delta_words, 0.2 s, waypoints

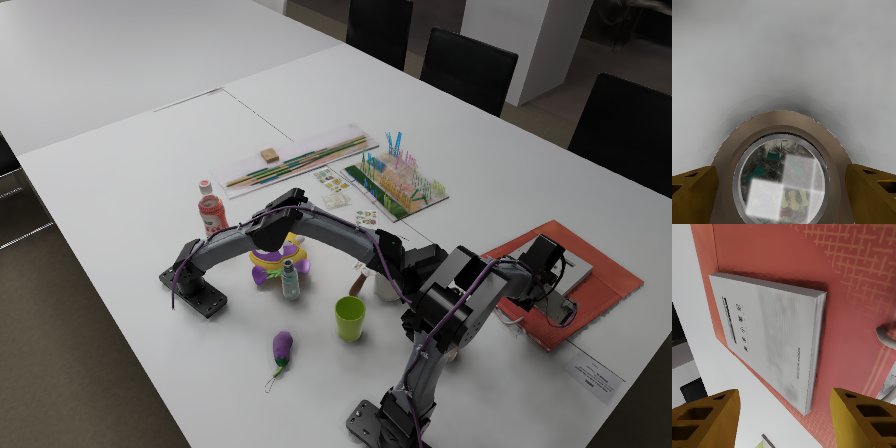R 461 841 674, 50 72 48, -57 69 -44, 48. L 238 903 590, 50 75 -42, -63 -1 -77, 70. Camera 956, 0 69 73, 100 0 0

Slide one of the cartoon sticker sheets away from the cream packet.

R open 1 L left 1 up 61 away 4 ccw 2 tipright 1 close 1
